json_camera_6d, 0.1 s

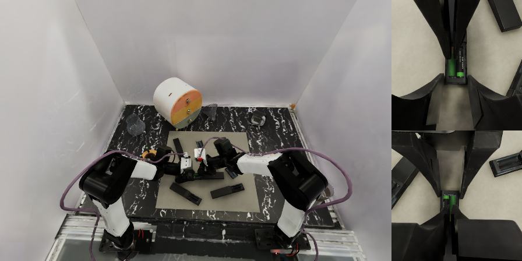R 15 197 820, -85 33 41, -2 -80 60, 3. L -15 222 841, 92 23 31, 1 79 -62, 34. Camera 817, -3 -62 -78
{"right": {"position": [0.015, 0.197, 0.820], "rotation": [-0.526, -0.496, -0.691, -0.025, -0.803, 0.596], "gripper": 0.003}, "left": {"position": [-0.015, 0.222, 0.841], "rotation": [0.385, -0.575, -0.722, 0.014, 0.786, -0.618], "gripper": 0.034}}

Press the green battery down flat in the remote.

{"right": {"position": [0.017, 0.204, 0.827], "rotation": [-0.544, -0.506, -0.670, -0.025, -0.788, 0.615], "gripper": 0.002}, "left": {"position": [-0.015, 0.222, 0.841], "rotation": [0.386, -0.575, -0.722, 0.014, 0.786, -0.618], "gripper": 0.018}}
